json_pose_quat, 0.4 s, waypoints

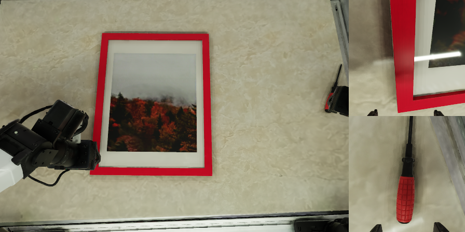R 338 -453 63, 30 -12 -95, -35 -94 1, 51. L 214 234 65, -2 -17 -99, -5 -99 17, 52. Camera 141 9 758, 25 -1 -97, -4 -100 0
{"right": {"position": [0.338, -0.453, 0.063], "rotation": [0.033, 0.970, -0.177, 0.162], "gripper": 0.051}, "left": {"position": [0.214, 0.234, 0.065], "rotation": [0.083, 0.996, -0.023, -0.006], "gripper": 0.052}}

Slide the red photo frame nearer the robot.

{"right": {"position": [0.342, -0.454, 0.037], "rotation": [0.047, 0.958, -0.194, 0.207], "gripper": 0.039}, "left": {"position": [0.220, 0.231, 0.041], "rotation": [0.083, 0.996, -0.023, -0.007], "gripper": 0.042}}
